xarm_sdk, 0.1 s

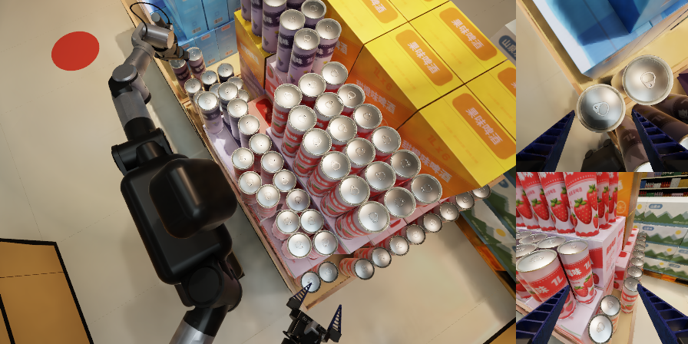R 245 -401 226, 88 40 -24, 42 -91 0, 103. L 240 772 15, 20 33 -92, 85 -53 0, 90. Camera 132 -195 1145, 14 25 -96, 87 -50 0
right.set_servo_cartesian([244.9, -401.3, 226.4, 179.8, -75.9, 24.8])
right.set_gripper_position(850)
left.set_servo_cartesian([239.6, 772.5, 15.4, -179.9, -22.6, 58.1])
left.set_gripper_position(738)

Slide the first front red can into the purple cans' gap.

left.set_servo_cartesian([238.8, 773.4, 30.5, -179.8, -22.6, 58.1])
left.set_gripper_position(751)
